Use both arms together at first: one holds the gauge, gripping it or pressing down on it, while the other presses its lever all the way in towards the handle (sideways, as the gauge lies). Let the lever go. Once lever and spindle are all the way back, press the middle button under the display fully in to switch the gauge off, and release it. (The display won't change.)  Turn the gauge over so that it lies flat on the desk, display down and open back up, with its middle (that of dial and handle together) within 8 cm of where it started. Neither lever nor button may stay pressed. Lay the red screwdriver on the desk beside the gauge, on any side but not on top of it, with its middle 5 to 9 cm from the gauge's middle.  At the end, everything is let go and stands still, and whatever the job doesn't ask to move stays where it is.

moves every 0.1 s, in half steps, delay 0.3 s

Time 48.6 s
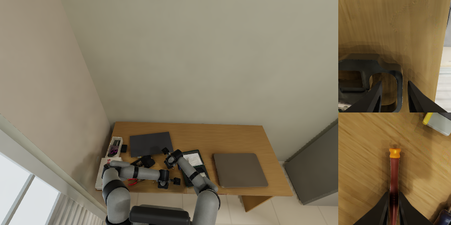C548 R511798383486597521581499559011e560731312 L500796346499600508491507401029e434705330

R500500500500500500489
R500500500500500500489
R500500500500500500492
R500500500500500500492
R500500500500500500492
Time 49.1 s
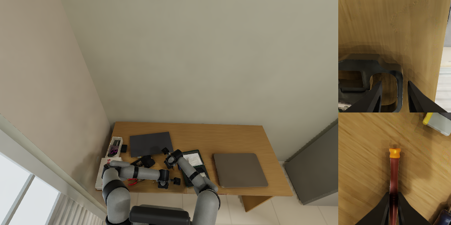C548 R511798383486597521581499559009e560731312 L500796346499600507491507401029e434704330

R500492500 L496474498
R500484500 L492448496
R500478503 L472436497
R501476502 L450442498
R504478502 L429456494
R502482503 L425462493
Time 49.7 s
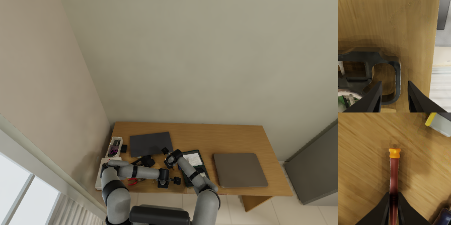C548 R510796382485597521580499559009e560731312 L499788345500600508490508401029e431700329

R504488502 L434474488e460434478
R504484502e495510494 L441468490500500503540e466432476
R504482502e493510495 L449460500504500502540
R500486503 L456460502504500502540
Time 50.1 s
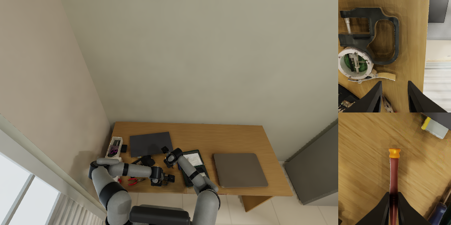C548 R510793382486597521581499559009e560732311 L487780343499600506491506401029e422688325

R498492501 L469480496500498503527
R500490503 L482480496500500500516
R500490503 L489476496500500500506
R500490503 L486474498
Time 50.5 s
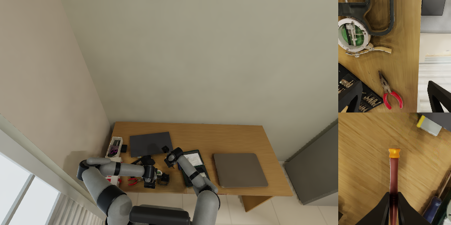C548 R511790382486597521581499559009e560733311 L479773344498600508492508401084e417678321

R500492503 L489480499
R501492504 L489484496
R501494502 L491486495e501474492
R500492503 L491490495e501474492
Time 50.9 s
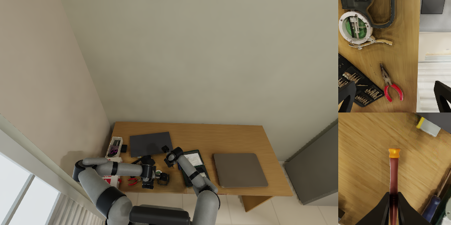C548 R511789382486597521581499559009e560733311 L477769344499600509491509401089e415674319

R500492503 L493490501
R501494504 L494490499
R502494503 L492492499
R501494504e493508495 L490494497
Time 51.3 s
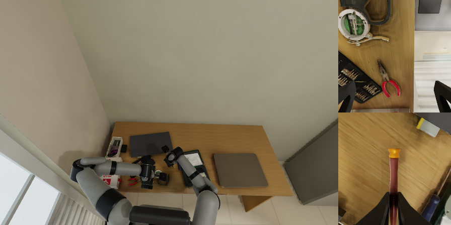C548 R511789382486597521581499559009e560733311 L477766343499600508491508401089e415670318

R502494503e493508495 L495498494
R498496501 L497500492
L498502494
L498502494
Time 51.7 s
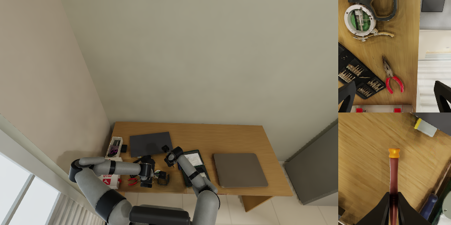C548 R511788383486597521581498559009e559733311 L476765344498600509492509401089e415669317

L498502494
L498500494
L499500496
hold
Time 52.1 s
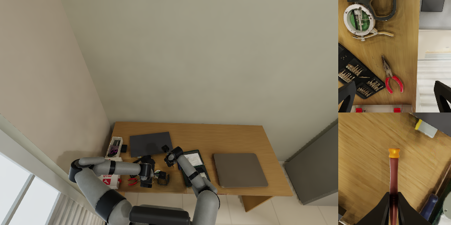C548 R511788382486597521581499559009e559734310 L476765344498600509491509401089e415669317

hold
hold
R491500495500484500492
R484500490500468500492
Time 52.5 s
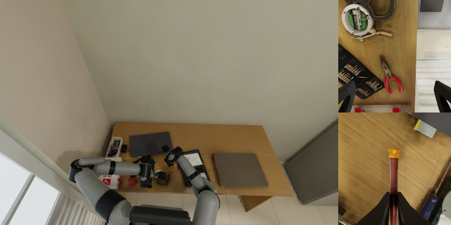C548 R511788383486597521581499559009e560733311 L475765343498600508491508401089e415668317

R491496495502464499492
R504492502503466498492
R500492500503464498492
R496496498502464496492e519422528
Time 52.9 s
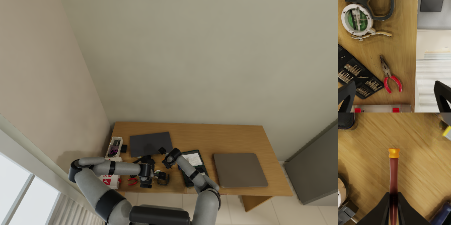C548 R506789379480597517569501572009e563726314 L475765343498600508491508401089e415668317

R498494501503466495492e511428524
R496490501503464498492
R492492499503464500492
R496496498503464498492
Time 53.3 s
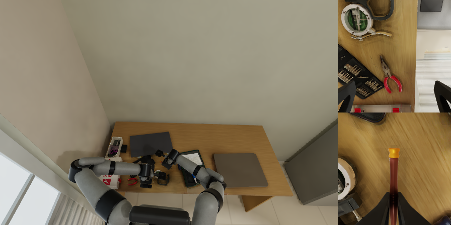C548 R503789377477597511547501588009e567713318 L475765343498600508491508401089e415668317

R500508500503466498492
R501518502502468499492
R504530505500476497492
R502536503502482499492
